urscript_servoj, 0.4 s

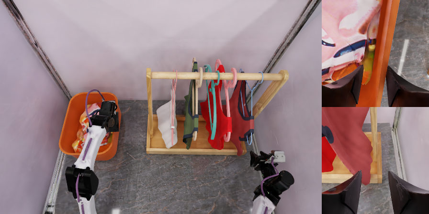R joints -47 71 36 23 -46 -8, 329 -475 209, 99 1 -14, 0 -100 -2, 45. L joints -8 120 115 -59 -9 -11, 477 258 162, 45 9 -89, 9 -99 -5, 38. Camera -4 6 1178, 52 -1 -85, 0 -100 1
servoj([-0.8254, 1.2328, 0.6211, 0.3930, -0.7967, -0.1374]) # right
rq_move(121) # right
servoj([-0.1435, 2.0958, 2.0134, -1.0271, -0.1582, -0.1906]) # left
rq_move(140) # left

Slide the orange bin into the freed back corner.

rq_move(119) # right
servoj([-0.1797, 1.8283, 1.9606, -1.2415, -0.1738, -0.2223]) # left
rq_move(136) # left
